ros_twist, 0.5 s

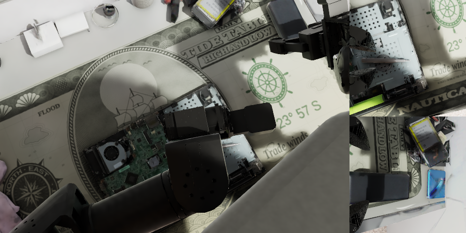R 429 -353 48, 57 -3 -82, -6 -100 0, 92. L 265 -56 54, -4 -17 -98, -96 28 -1, 31. Camera 162 67 870, 23 -10 -97, -41 -91 0

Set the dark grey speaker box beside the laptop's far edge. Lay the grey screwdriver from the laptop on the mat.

right_twist: {linear: {x: 0.053, y: -0.041, z: -0.058}, angular: {x: -0.01, y: 0.01, z: 0.01}}
right_gripper: {position: 0.085}
left_twist: {linear: {x: -0.002, y: -0.004, z: -0.042}, angular: {x: -0.01, y: -0.01, z: 0.00}}
left_gripper: {position: 0.024}
